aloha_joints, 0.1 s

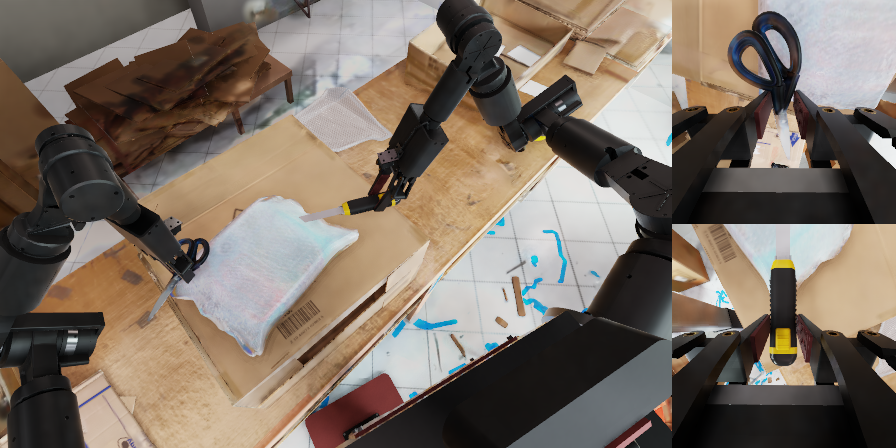R joints -36 58 89 -113 82 125 -2, 387 -151 456, 6 33 -94, 98 -20 0, 34. L joints 12 64 -61 -94 -81 128 -23, 425 283 435, 0 0 -100, -84 -54 0, 27. Camera 28 137 1110, 45 -23 -86, -46 -89 0
[0.211, 1.109, -1.060, -1.639, -1.413, 2.242, -0.408, 0.32, -0.623, 1.009, 1.556, -1.979, 1.436, 2.179, -0.040, 0.39]

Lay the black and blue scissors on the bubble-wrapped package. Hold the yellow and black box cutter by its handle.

[0.196, 1.137, -1.046, -1.639, -1.416, 2.239, -0.436, 0.25, -0.601, 1.036, 1.529, -1.975, 1.427, 2.178, -0.038, 0.33]
